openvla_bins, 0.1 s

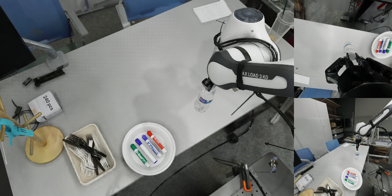R 250 -47 846, -1 47 88, -76 57 -31, 30. Camera 934, 0 -47 -89

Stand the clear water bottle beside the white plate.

120 134 125 128 128 128 0
